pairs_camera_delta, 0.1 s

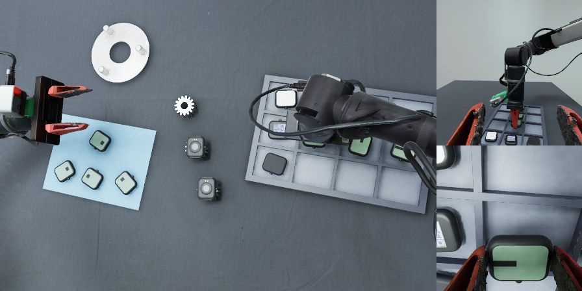R 181 -15 806, 18 16 97, 97 11 -20, 43. L -217 -59 691, 89 -4 -45, -3 99 -15, 53. Camera 852, -21 -15 -97

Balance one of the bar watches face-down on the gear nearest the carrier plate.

R: position x=-29 y=-8 z=-27 rotation rx=-1.2 ry=-11.3 rz=+0.2 grip=-14 | L: position x=+0 y=+0 z=+0 rotation rx=+0.0 ry=+0.0 rz=+0.1 grip=+1
